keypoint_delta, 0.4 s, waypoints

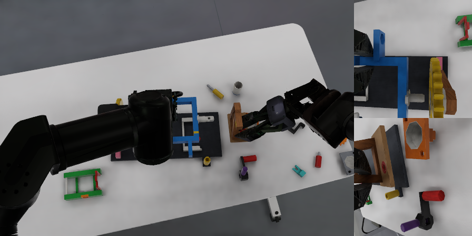R 175 991 345, -74 65 -16, 4 -20 -98, 14. L -50 947 307, 1 100 -1, -4 1 100, 14. Camera 1099, 0 93 37, 100 0 0

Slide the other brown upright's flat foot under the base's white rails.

R500515503489485490488492517 L500499500501501487500501515
